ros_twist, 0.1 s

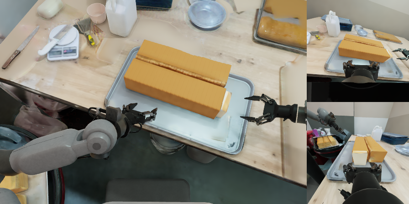R 495 -413 93, 33 82 -47, 94 -35 5, 89. L 470 -5 152, 66 -42 -63, -35 -91 24, 89. Camera 115 -34 935, 43 0 -90, 1 -100 0

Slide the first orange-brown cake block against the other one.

finished: true
